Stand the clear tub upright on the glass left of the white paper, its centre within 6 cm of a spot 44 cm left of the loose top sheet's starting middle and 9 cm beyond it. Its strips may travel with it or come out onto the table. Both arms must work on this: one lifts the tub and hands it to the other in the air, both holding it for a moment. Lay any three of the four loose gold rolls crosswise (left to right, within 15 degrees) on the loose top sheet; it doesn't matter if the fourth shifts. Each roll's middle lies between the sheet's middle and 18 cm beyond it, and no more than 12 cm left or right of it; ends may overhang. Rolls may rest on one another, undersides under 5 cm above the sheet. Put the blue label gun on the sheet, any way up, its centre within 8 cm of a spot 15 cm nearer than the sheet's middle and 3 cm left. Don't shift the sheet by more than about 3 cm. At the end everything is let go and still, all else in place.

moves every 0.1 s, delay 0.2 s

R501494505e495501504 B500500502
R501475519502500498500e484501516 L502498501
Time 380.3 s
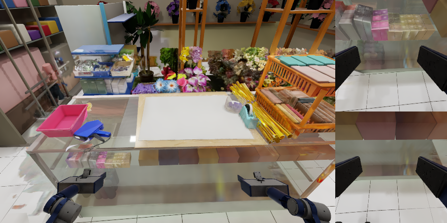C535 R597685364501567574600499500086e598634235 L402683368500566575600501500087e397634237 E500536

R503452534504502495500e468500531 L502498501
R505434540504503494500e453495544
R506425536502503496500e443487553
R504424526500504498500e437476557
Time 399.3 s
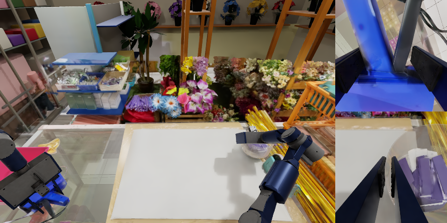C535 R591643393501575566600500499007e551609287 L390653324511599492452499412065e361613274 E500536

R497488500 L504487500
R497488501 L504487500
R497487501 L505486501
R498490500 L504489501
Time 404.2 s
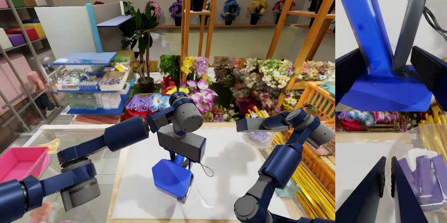C535 R588627393500575566600500499007e548601291 L512632349507599512586500450065e446577310 E500536

hold
L501506501
L501512501
L501514501
L501514501e510515490
L501514501e511517488
L502515499
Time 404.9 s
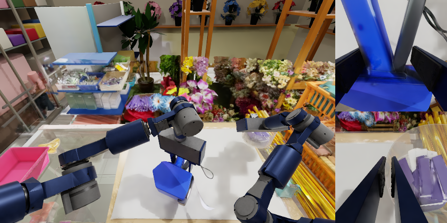C535 R588627393500575566600500499007e548601291 L512636350507599512586500450065e446579310 E500536

L502512500
L502512501
L501513502e508508492
L501514501e509509490
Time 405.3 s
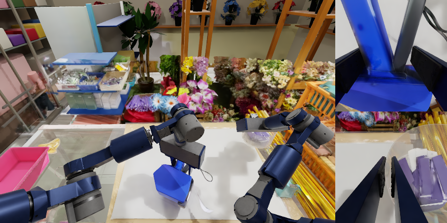C535 R588627393500575566600500499007e548601291 L513643350507599512587500450065e449585306 E500536

L502514500
L502513500
L501512501
L501511501
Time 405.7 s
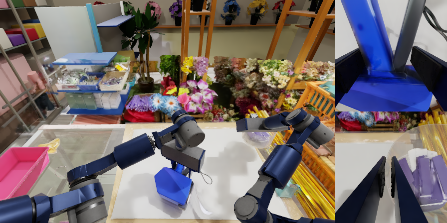C535 R588627393500575566600500499007e548601291 L513649351506599512587500450065e450588304 E500536

L500507501e507503493
L500506501e508503493
L502508500
L502508500
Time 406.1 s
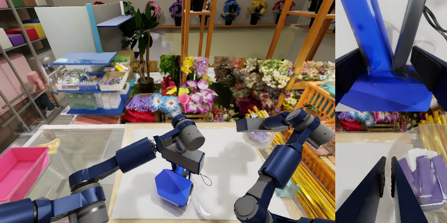C535 R588627393500575566600500499007e548601291 L513652351506599512586500450065e451589302 E500536

L501507501
L501506501
L501506501e506499496
L501505501e506499496
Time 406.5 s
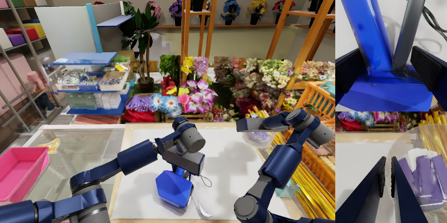C535 R588627393500575566600500499007e548601291 L514654352506599512586500450065e452590301 E500536

L501505500
L501505500
L501504500e504497499
L501504501
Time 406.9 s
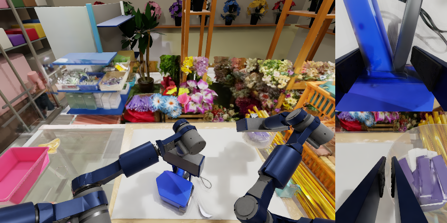C535 R588627393500575566600500499007e548601291 L514657352506599512586500449065e453591300 E500536

L501504501e504496499
L501504500
L501504500
L501504500
